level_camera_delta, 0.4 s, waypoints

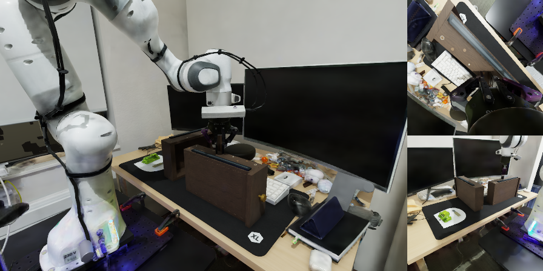R 53 278 714, 0 100 1, -100 0 2, 20. Camera 488, -1 29 96, 100 3 0

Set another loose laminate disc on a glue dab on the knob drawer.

R504504501500500500501
